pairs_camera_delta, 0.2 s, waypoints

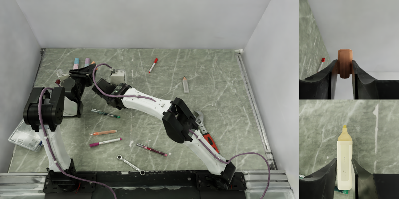R -148 -4 1048, -5 -23 97, 100 0 5, 23. L -266 -152 1039, 13 -84 53, 2 -53 -85, 23. Camera 950, 3 -52 -85

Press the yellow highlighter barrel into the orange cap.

R: position x=-1 y=-23 z=-45 rotation rx=+4.8 ry=-8.1 rz=+10.2 grip=-23 | L: position x=+37 y=+12 z=-3 rotation rx=-0.3 ry=+5.6 rz=+10.1 grip=-23
